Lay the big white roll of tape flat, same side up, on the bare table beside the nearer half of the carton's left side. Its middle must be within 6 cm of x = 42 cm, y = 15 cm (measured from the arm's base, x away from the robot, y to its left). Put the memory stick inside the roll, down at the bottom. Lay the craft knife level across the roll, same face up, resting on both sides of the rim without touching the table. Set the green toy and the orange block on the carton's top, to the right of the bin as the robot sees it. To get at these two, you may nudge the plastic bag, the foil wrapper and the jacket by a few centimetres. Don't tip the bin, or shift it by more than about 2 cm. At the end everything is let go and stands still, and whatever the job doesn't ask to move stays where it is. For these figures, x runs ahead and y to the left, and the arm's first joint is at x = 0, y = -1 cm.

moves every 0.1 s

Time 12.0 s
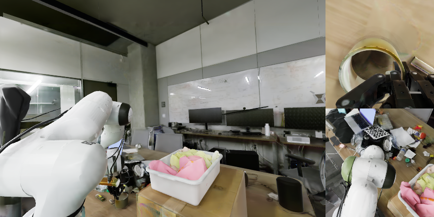C499 R413647478500600501403500525007e437498400

R523448473499508500494
R529458463498509501494
R532471455498508501494
R524482463498507502494
R523488464499507502494
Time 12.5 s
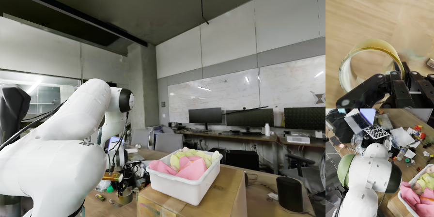C499 R424635468501600500405501531007e441483392

R524490466500507502494
R527490464500507501494
R523490471500506501494
R524491471500506501494
R525492470500506501494
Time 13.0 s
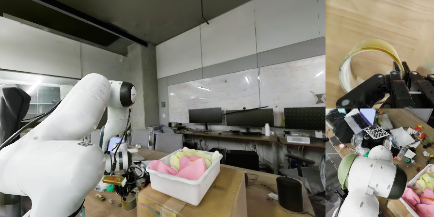C499 R433635456500600500407501536006e445478388

R529495467500506500494
R523495474500505500494
R520504479500504500494
R515511485
R513516488
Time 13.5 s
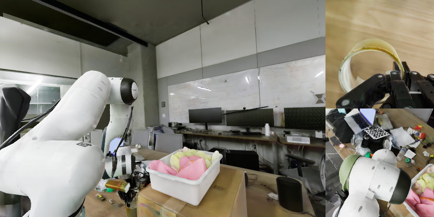C499 R441637445500600499409501540006e447476387

R511518491
R507520496
R503519501
R501518505
R500516507
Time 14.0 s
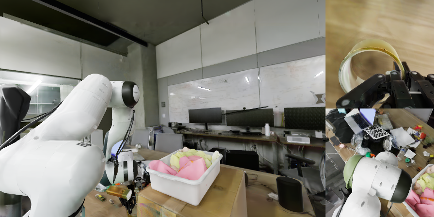C499 R444643441500600499409500541006e448480389

R500514510
R500513511
R500513512
R500513512
R500511511
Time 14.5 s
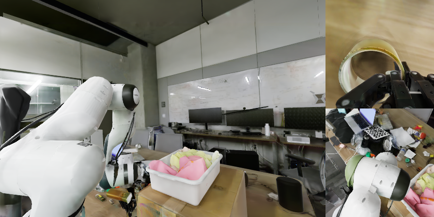C499 R444646441500600499409500540006e448482391

R500508511
R500506511
R500504511
R500504511
R500504511
